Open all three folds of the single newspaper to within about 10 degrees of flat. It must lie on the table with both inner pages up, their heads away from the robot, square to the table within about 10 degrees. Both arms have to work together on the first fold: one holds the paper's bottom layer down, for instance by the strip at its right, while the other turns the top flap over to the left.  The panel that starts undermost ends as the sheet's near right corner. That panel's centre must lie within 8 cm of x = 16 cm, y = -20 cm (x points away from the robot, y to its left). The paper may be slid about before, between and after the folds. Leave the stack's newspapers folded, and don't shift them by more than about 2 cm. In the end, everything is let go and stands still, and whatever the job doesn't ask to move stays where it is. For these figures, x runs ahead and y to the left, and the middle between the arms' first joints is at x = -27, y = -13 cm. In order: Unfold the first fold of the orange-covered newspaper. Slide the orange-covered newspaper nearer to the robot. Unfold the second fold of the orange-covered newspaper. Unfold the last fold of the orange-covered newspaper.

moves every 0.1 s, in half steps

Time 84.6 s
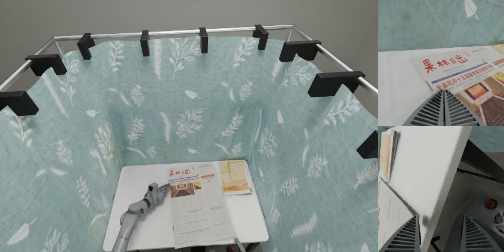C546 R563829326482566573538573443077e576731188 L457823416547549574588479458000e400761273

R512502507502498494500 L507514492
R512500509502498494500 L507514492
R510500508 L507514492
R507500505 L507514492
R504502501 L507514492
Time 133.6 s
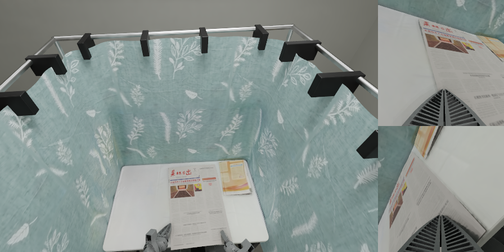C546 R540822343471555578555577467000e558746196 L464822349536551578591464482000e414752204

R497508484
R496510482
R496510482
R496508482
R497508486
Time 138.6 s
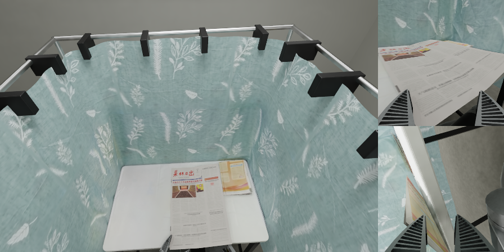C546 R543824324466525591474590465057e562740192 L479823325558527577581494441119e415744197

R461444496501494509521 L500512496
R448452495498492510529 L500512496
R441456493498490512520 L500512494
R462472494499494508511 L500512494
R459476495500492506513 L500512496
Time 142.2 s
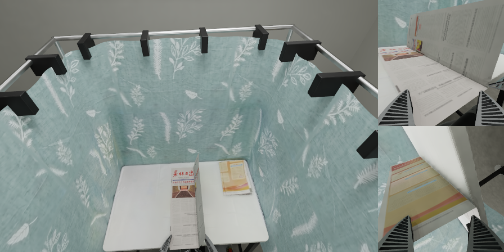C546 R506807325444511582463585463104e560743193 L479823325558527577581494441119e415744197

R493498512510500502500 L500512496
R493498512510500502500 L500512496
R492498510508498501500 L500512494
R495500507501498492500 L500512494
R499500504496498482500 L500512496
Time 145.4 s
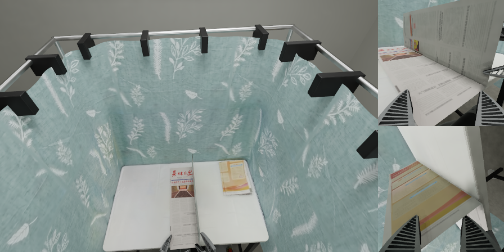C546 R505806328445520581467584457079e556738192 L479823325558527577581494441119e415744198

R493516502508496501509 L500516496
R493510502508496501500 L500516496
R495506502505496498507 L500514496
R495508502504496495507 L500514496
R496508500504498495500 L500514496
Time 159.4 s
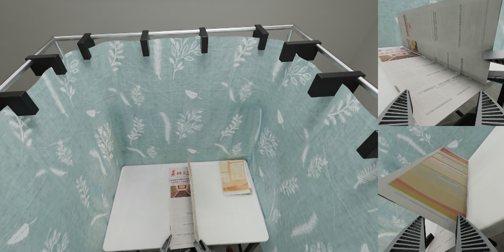C546 R503811326442503581549581532057e561747196 L479823326558527577581495441119e415745198

L500514494
L500514494
L500514494
R500498500500500500507 L500498494
R500500500500500500507 L500480494
L497468518504506506475
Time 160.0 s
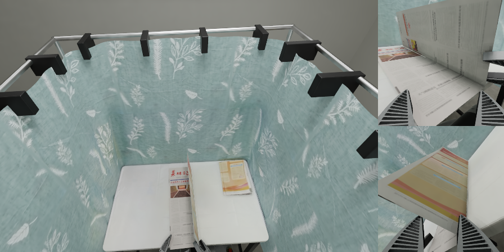C546 R502811326442503581549582531063e561747196 L479821325558528577581494441119e415743197

L495462547512512509475
L495466552511512506490
L500470558512512507476
L502474567514514509476
L499476570515514510491
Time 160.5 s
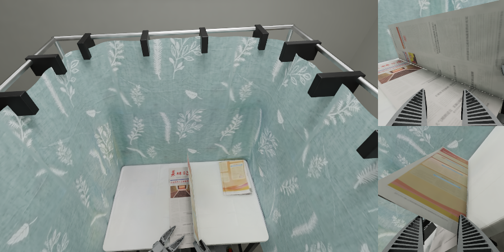C546 R502811326442503581549582532063e561747196 L477814339564526572573507433066e408748207

L501478571515514510483
L507480573515514510482
L510480574515516512492
L507486550510510508500
L509486550512510507485e495528547
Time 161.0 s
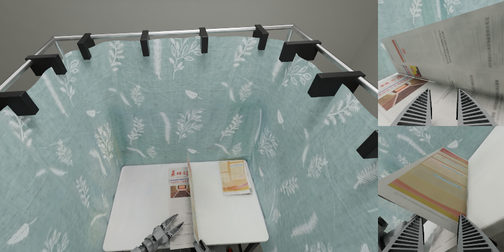C546 R502811326442503581549582531063e561747196 L478811355570523568565520427043e403755222

L516490559514514509485
L514478576517514511494
L508482552512508507500
L510482553512508507487
L518486560514514508487
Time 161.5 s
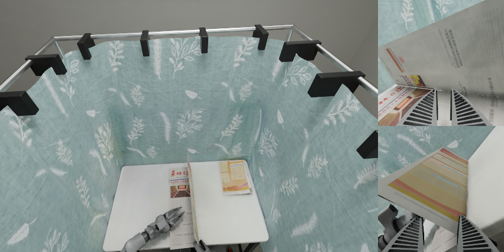C546 R502811326442503581549582531063e561747196 L481809369575522563556531423021e402762237

L517480575516514508495
L508482552512508507500
L513482552512508507492
L522492560514512508492
L520484565517512506500
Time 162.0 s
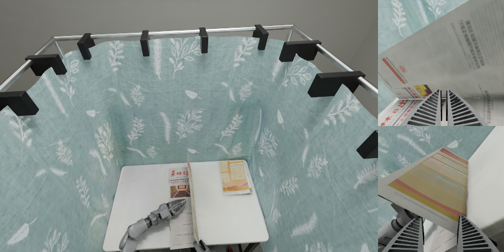C546 R502811326442503581549582531063e561747196 L485808383579520558546543422008e403766254

L517484562515510506500
L516490553513508505500
L513490544511506504500
L510492525506504502500
L514494518504504501492
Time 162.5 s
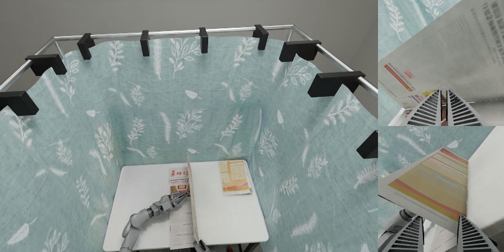C546 R502811326442503581549582531063e561747196 L487807394581519555541550424004e405767268

L518498515506504502492
L518496515506504502500
L516496515
L513498511504504500500
L511498506
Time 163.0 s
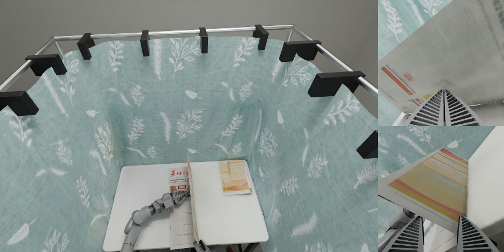C546 R502811326442503581549582531063e561747196 L489807397582518554539552424000e407767273

L514496503
L517496500
L517496500
L515498499
L511498500
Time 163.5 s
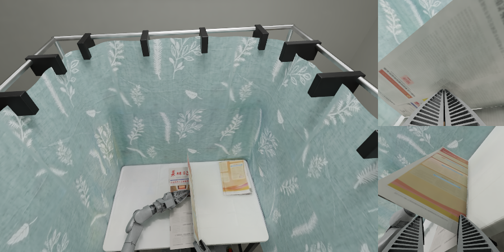C546 R502811326442503581549582531063e561747196 L491807398582517554539553424000e408768273

L509498499
L507498498
L507500498
L507500498
L507500498
L504500500
hold
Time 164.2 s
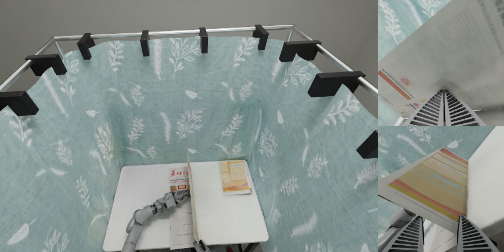C546 R502811326442503581549582531063e561747196 L492807398583517554538553424000e408768273

hold
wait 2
R502500488
R502500477
R508500469
R510500467501500498500
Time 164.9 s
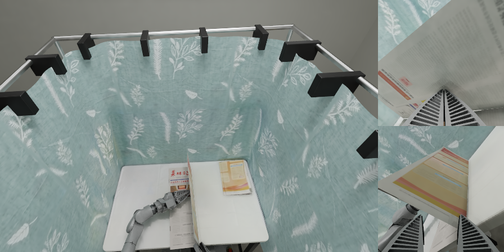C546 R503810323442503581548582532063e561746195 L492807398583517554538553424000e408768274

R530496471506498483487 L496500499
R550494474512498468487 L490500498
R553494494513498464482 L484502498
R550500510512496464489 L478502500
R547498528512494464484 L476502502
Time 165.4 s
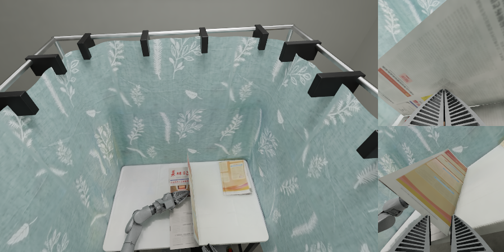C546 R515810321442511580568561541034e566741192 L490808397583518553538553424000e407768274

R543498540513494466490 L474502501
R533502549513490466487 L475504499500498500514
R528502557511490466492 L475506499500498500506
R513500563511488466490 L479512492498500499511
R499500564513486466494 L481514488497500497508
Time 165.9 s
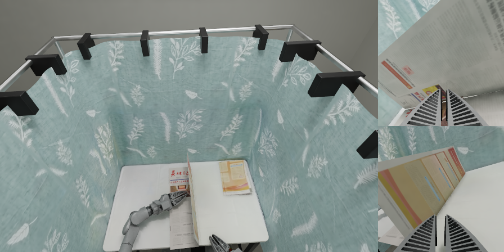C546 R522811334440522577579534552013e574747196 L486811396583518553538553424010e407767273

R493502570514486469494 L486512486493498495520
R490504573511486470500 L490514486489496494516
R483506573510486474500 L492518482488496493524
R479506573511484476500 L493520480488498491518
R474506569510486480494 L494518483490498492523
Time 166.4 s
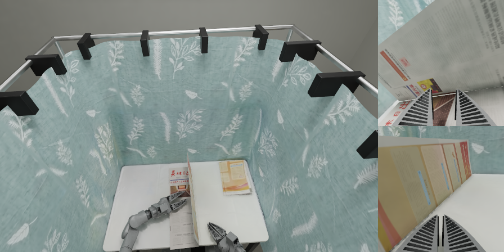C546 R518814351437530571576510564003e581761208 L484814392583518554542544421045e407768271

R473506560508488486494 L497514486491498495516
R480504542506492489500 L500508489493498495508
R480504531504492491500 L498506493493498495514
R479506526502494494500 L496506494495498496513
R482504525502494494500e496522528 L496504494497498497507
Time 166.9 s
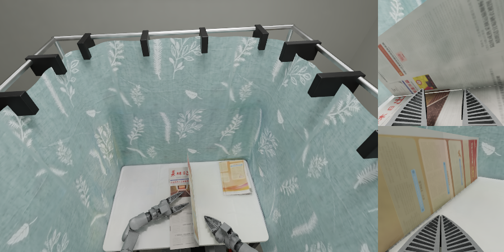C546 R513816361434533568572501569000e583769219 L484817390583518553544539419067e407768269

R487504518502496494500 L498502495
R486502514501496496500 L497502497497498497500
R488504510 L497500497
R491504507
R495502502 L497500497493498495509
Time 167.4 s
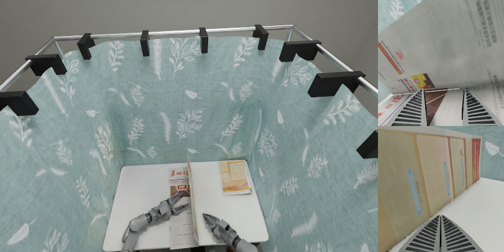C546 R511816364434534567571499570000e582772223 L485817389583518554545537419070e407768268

R496502499 L496502494489498494509
R497502497 L496504494493498495505
R497502497 L495504496493498495505
R497502497 L495504496490498492505
R497502497 L495504496489498494500
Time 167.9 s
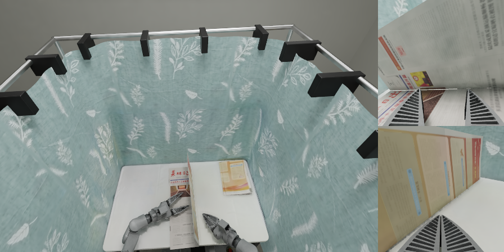C546 R511816364434534567571499571000e583772223 L485818388583518553547530417079e407769267

L494504498491496495500
L494500498495498496500
L494500498
L496500499
L496498500
L496498500
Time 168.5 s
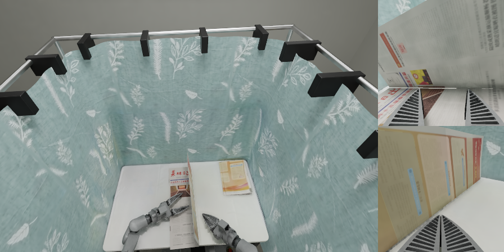C546 R511817364434534567571499571000e583772223 L484819387583518553548526417079e407769267

hold
hold
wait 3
R493472508 L500498500503500503500
R487444517 L501496503507502505500
R485428524 L501500503509502505500
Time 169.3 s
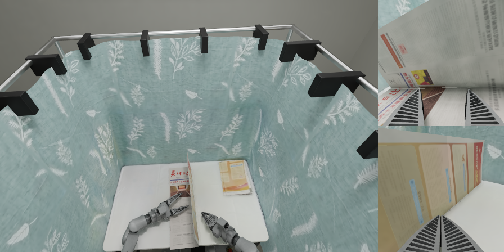C546 R509810365433535566570500571000e582773224 L484818387582518554548529417079e407768267

R482434525 L503494508512502509490
R478438524 L507490511515504510490
R475450521 L505482515516504508479
R477462517 L501480520514502508484
R475474514 L505478521514504509474
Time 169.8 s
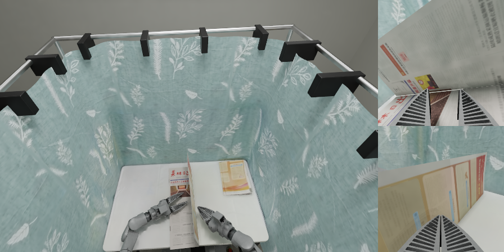C546 R502800369433535566570500571000e581776229 L483816391582518554544541420045e407768269

R474480512 L504476523514504509481
R478488509 L504476523514502508479
R481494506 L506480519514502508487
R482498504 L510484514511504506486
R483500504 L510486512509504505493
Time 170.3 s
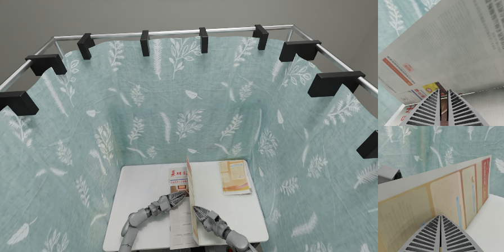C546 R496798369433534566570499571000e579777231 L484811395582517554539551424010e406767273

R492500505 L508492507505502504500
R493500506 L506496502
R493502506 L504498500
R494502504 L504502501
R494500504
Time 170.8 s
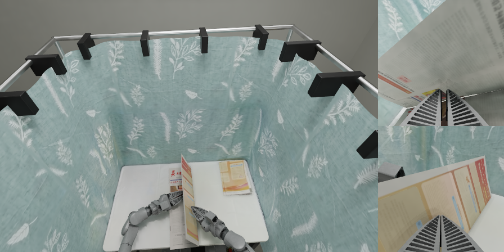C546 R494799369433534566570500571000e578777231 L484810396583517554538553424008e406767273

R492500505
R492500505
R496498505
R500498506
R502498507
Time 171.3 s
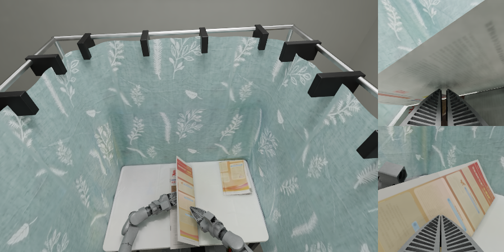C546 R492800369433535566570500571000e577778232 L485810396582518554538553424008e407767274

R502496507
R502494505
R502496505
R502496505
R501496503
hold
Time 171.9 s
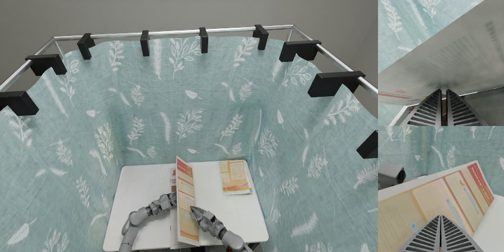C546 R492800369434534566571499571000e577778231 L485810396583518554538553424008e407767274

hold
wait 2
R528514493 L500504496498500499513
R554526488 L501510492495498496513
R546532479 L501512492493498495507
R541542477 L498512489491498495517
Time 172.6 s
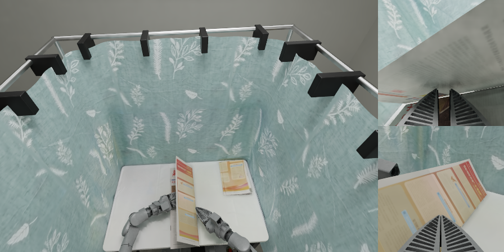C546 R501803368434534567571498570000e580775228 L485812395582518554539550423023e407767273

R542550479 L497514484489498494517
R527538485 L496512488491498495509
R516534487 L496512488491498495518
R514538490 L494514487491498495517
R512530492 L495510490493498495509
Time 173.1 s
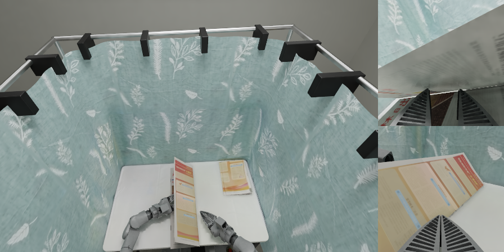C546 R507812366434534567571499570000e582773225 L485815392583518553542543420050e407768271

R507526494 L495508492493498495515
R505528493 L497508492493498495514
R502526494 L497506492495498496508
R500520494 L498504495
R498514495 L497502497
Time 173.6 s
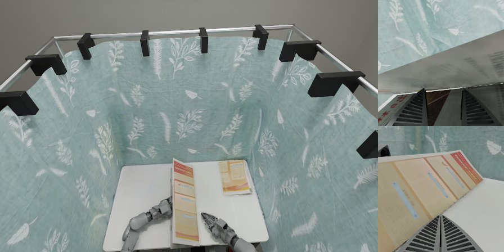C546 R509818366434534567571499570000e583773225 L485817390583518553543540419063e407768269

R497506497 L498504495495498496510
R495502496 L497506492491498495510
R495500496 L497506492493498495505
R497500497 L496504494493498495507
R497500497 L496504494490496492506
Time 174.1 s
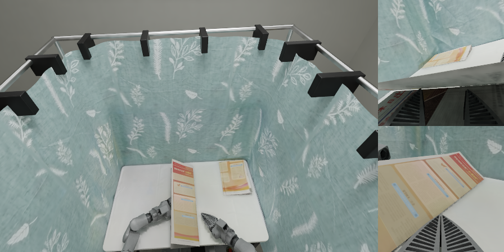C546 R509818366434534567571499570000e583773225 L485818389583518553546534418075e407769268

R497502497 L496504494490496492506
L498504493489498494500
L497502497491498495500
L494500498493498495500
L494500498
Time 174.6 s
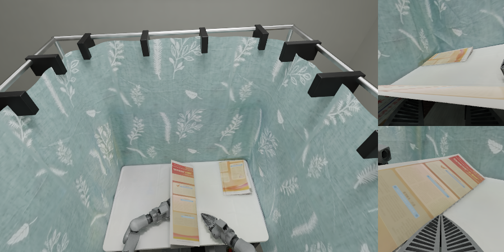C546 R509818365434534567571499571000e583773225 L485819388583518553548527417079e407769267

L496500499
L496500500
L496498500
L496500500
hold
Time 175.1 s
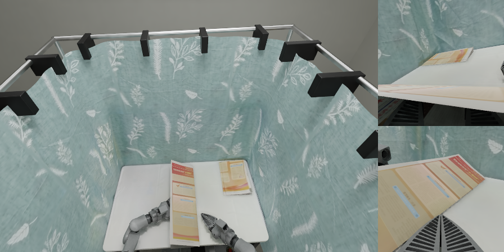C546 R509818365434534567571499571000e583773225 L485819388582518554549526417079e407769267

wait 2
L498496499
L500492500
L500488500
L500488500
L500486500
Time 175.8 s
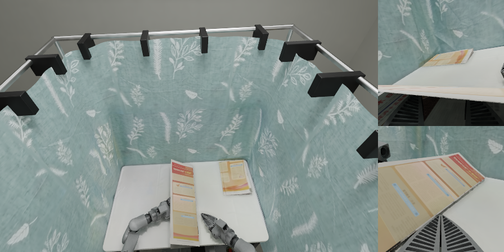C546 R509818365434534567571499571000e583773225 L485817388583518553548526416079e406768266

L500482500
L497480501
L497478501
L498478499
L498480499
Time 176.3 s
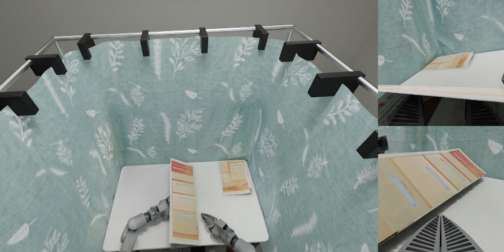C546 R509818365434534567571499571000e583773225 L484811387583518554549526416079e405767264

L496482500
L496482500
L498484499
L498486499
L498490499
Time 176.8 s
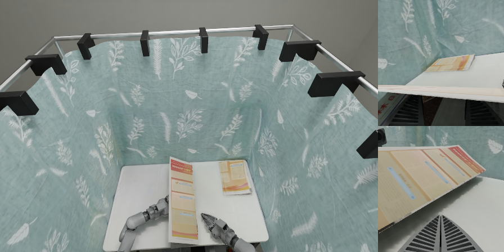C546 R509818365434534567571499571000e583773225 L483807387582518554549526417079e403766262

hold
hold
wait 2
R480492503506498500500 L497490501
R459486506511496500500 L496482500
R462476511515498499500 L494478500
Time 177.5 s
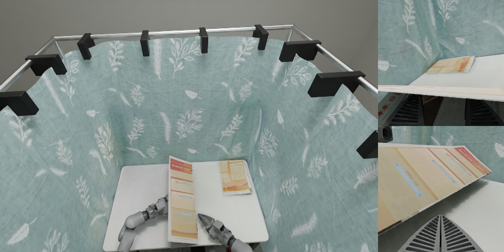C546 R503817365432531566569496572000e582773225 L482805388582518554549526417079e402765262

R470470512515500499500 L492478499
R471470508515500501500 L488476498
R474468507515498501500 L489474496
R476468506515498501500 L487474495
R478468507515500501500 L486474497
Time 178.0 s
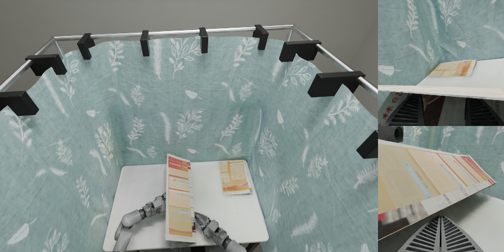C546 R495810365431523568567487573000e580774225 L479797387582518554549526417079e399762260

R483470506509500499500 L484476496
R489470507 L484476496
R489470507 L484478496
R487472506 L482478497
R487474506 L482480497
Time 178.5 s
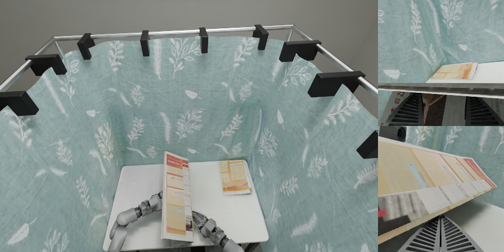C546 R491804364430521568567485573000e579774225 L474791387582518554549526417079e397759259

R489476507 L482482497
R489478507 L482484496
R489478507 L484484496
R491482507 L486488497
R491484507 L486490497
